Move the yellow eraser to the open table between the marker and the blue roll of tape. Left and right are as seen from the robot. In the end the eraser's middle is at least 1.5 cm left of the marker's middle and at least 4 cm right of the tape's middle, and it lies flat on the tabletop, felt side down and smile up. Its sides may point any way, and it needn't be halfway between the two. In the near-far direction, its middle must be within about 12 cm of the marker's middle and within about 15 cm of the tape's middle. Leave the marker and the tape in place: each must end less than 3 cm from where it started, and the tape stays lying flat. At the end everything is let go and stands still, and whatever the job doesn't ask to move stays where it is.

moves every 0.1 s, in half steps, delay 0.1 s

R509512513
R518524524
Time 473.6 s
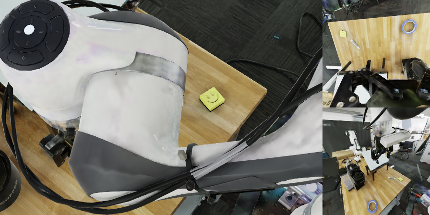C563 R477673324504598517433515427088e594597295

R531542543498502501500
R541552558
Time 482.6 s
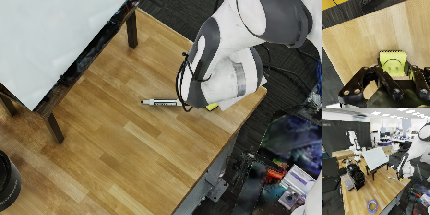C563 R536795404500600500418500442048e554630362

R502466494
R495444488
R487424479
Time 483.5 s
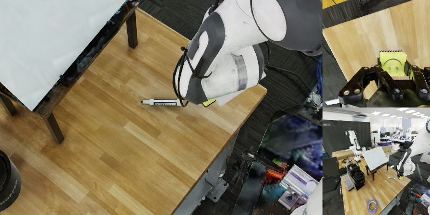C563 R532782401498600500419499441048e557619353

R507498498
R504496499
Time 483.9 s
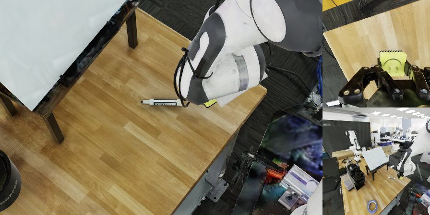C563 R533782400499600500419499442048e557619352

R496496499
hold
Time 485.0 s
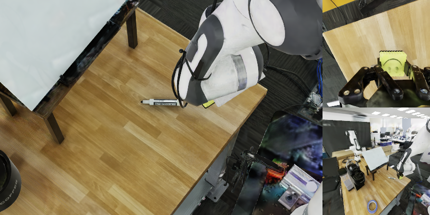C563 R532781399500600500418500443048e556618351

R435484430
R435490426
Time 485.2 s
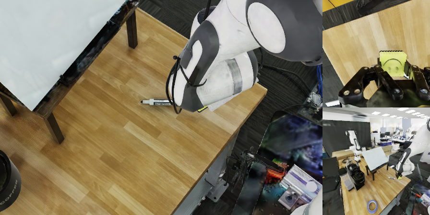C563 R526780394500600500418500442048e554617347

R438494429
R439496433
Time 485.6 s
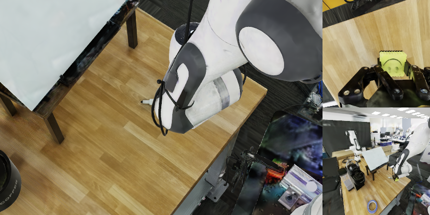C563 R516779383501600499419500442048e549616341

R450498451
R442498443
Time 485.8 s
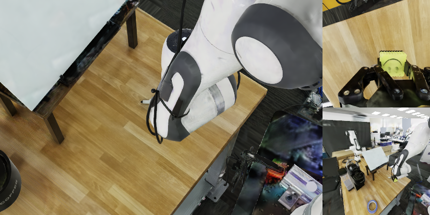C563 R513779380501600499419500442048e547616339

R452498452
R449498449
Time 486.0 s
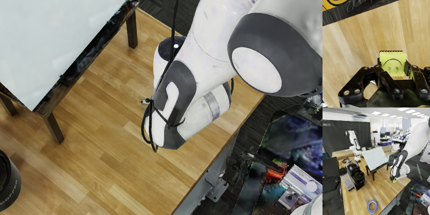C563 R508779375501600499419500442048e545616337

R446498450
R438498444
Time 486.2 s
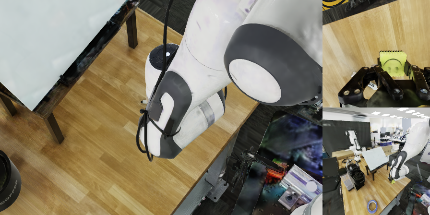C563 R504779370501600499419500441048e543616334

R446498457
R441500453
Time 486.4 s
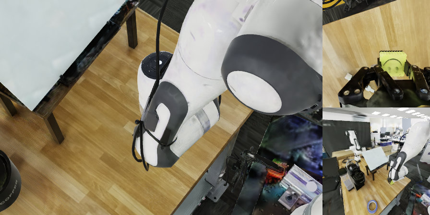C563 R500779366501600500419500441048e541616331

R437502454
R428502447
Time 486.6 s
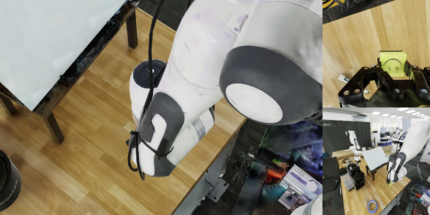C563 R497779362501600500419500441048e540616329

R439504459
R439522459
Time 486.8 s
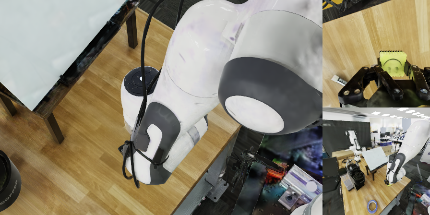C563 R492778357500600500419500441048e539616326

R441540461
R443552462
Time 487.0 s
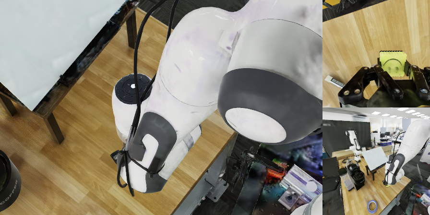C563 R488777353500600500419500441048e537616323

R450558470
R462570482
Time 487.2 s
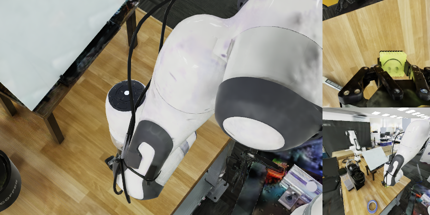C563 R486778351500600500419500441048e536616322

R471574493
R475574501
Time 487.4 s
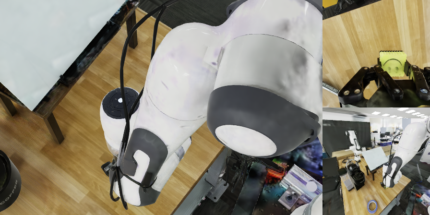C563 R484781348501600500419501441048e533619321

R476570503
R477564501
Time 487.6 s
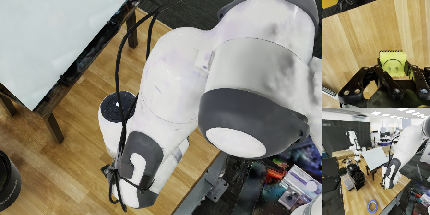C563 R484784348502600500420502441048e531621322

R479554502
R479550502499504504490
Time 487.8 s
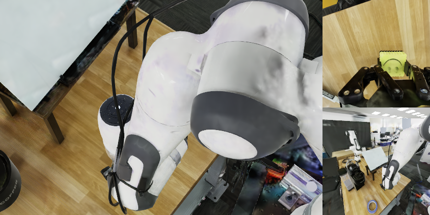C563 R483787348502600500420502440048e529623322

R480548504499506504490
R480548504499506504490
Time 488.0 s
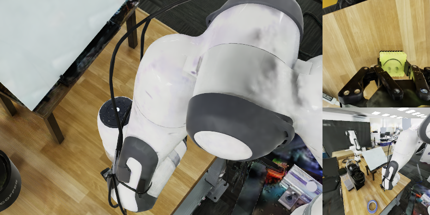C563 R483788348502600500420502440048e528625323

R482550505499506504490
R482546503499506504490
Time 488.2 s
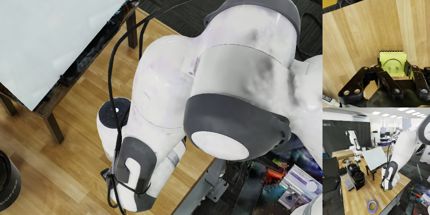C563 R483789348503600500420502440048e527625323

R482540503500506506490
R483536501500506506490
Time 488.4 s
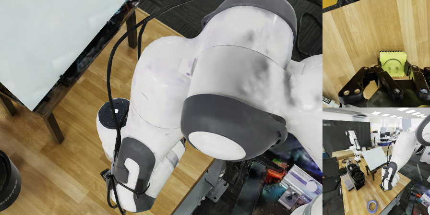C563 R483790348503600500420502440048e526626323

R485532502498506506490
R485530502499506504490
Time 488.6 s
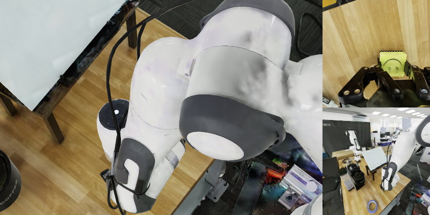C563 R483791348502600500420502440048e526627323

R487530502499506504490
R489528503
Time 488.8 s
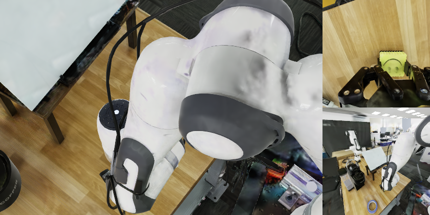C563 R482791348502600500419501442048e526627324

R493524502
R497516503
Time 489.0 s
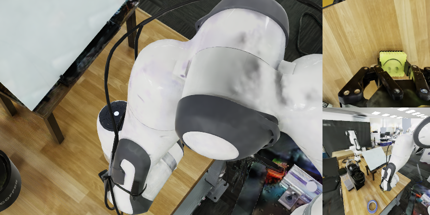C563 R481793348501600500418501443048e525629324

R499506504
hold
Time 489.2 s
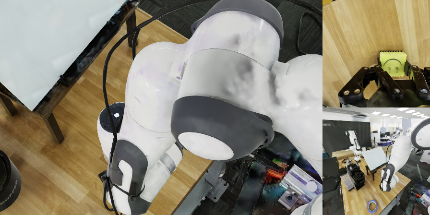C563 R481795348501600500418500443048e524630325

hold
hold
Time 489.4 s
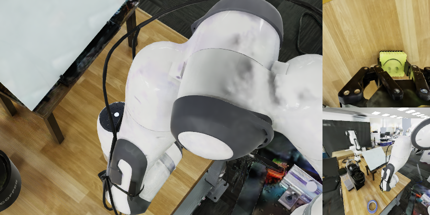C563 R481795348500600500418500443048e524631325

R502498499500498500540
R502498499500498500540
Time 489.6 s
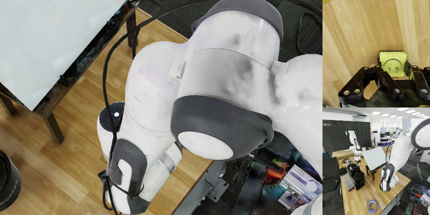C563 R480795348500600500418500443048e524631325

R502498499500498500540
R502496499500500500531
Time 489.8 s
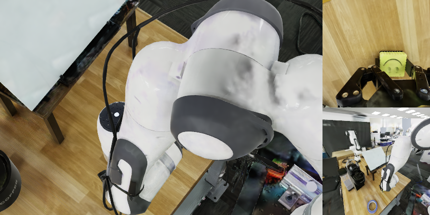C563 R481795348500600500418500442057e524631325

R501470498500500500519
R500444500500500500507
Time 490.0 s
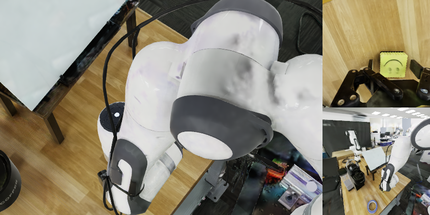C563 R481795348501600500419500442085e524631325

R501394498
R503348497
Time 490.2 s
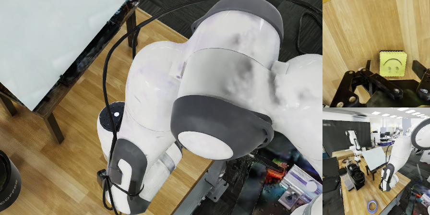C563 R480794349500600500419500442088e524630325

R511336493
R519342485
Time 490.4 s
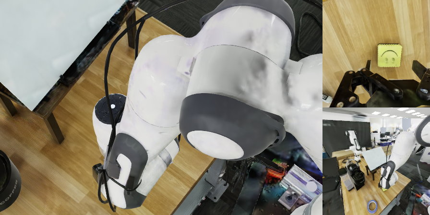C563 R478789350500600500418500442088e526627324

R529386481
R532430483
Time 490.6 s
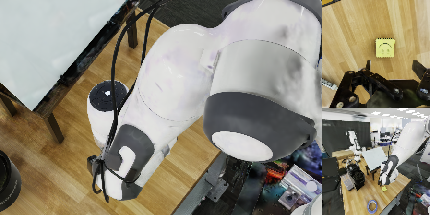C563 R477776350499600499419499442088e534618320

R533466487
R530484490502502494500
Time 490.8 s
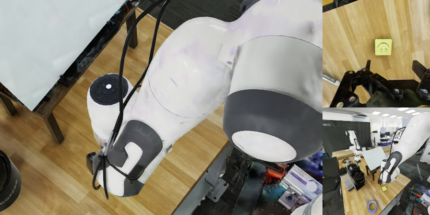C563 R477771349498600499419498442088e537614318

R525488493504502495500
R521486494
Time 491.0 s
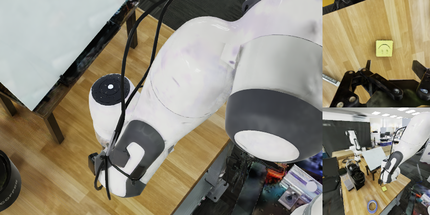C563 R478771349499600499419498442088e538614318

R516484494
R511482493
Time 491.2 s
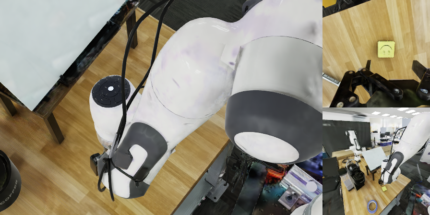C563 R480772349500600500418500442088e538614318

R506484493
R503488497
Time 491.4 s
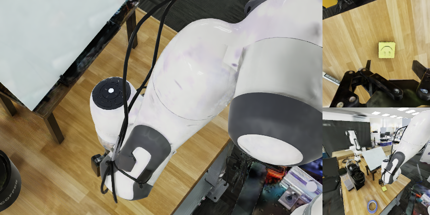C563 R480771348501600500418501442088e539613317

R502494501
hold
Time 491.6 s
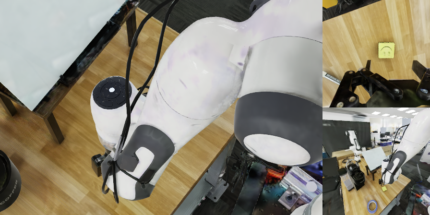C563 R481769348500600500418500442088e540612317

R499504502
R498504501
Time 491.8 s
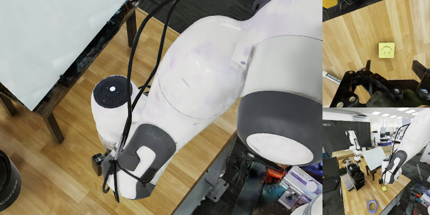C563 R481769348500600500418500443088e541612316

R498504501
R498504501
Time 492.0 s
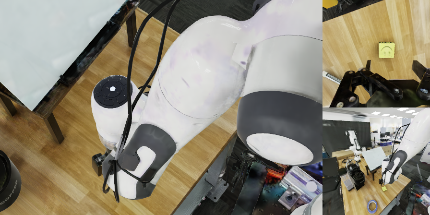C563 R481769348500600500418500442088e541612316

R498504501
R498504501
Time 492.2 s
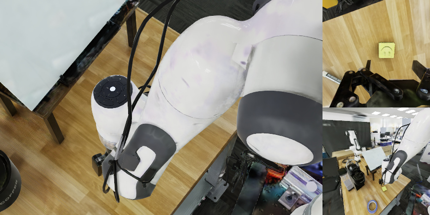C563 R481769348500600500418500442088e541612316

R498504501
R498504501
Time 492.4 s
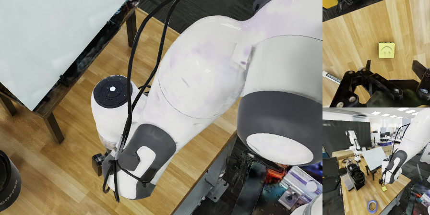C563 R481769348500600500418500442088e541612316

R498504501
R498504501
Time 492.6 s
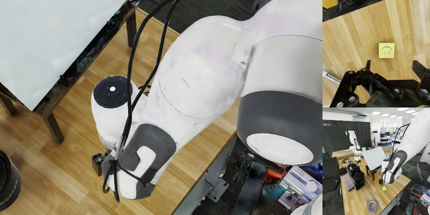C563 R481769348500600500418500442088e541612316

R498504501
R498504501
